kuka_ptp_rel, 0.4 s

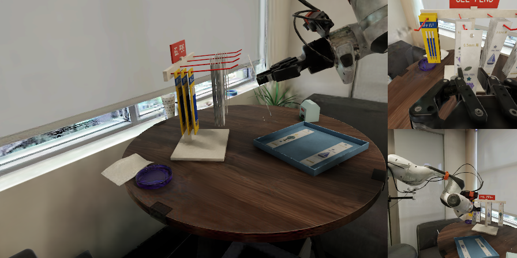R joints 6 -8 -11 -128 97 147 66, 660 25 223, 79 50 -35, 54 -84 0, 32. Camera 302 626 386, 67 -63 -39, -71 -70 -9

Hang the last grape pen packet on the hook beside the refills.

PTP_REL {A1 0.00, A2 -0.03, A3 0.10, A4 -0.05, A5 0.04, A6 0.03, A7 -0.01}
GRIP(0.0)
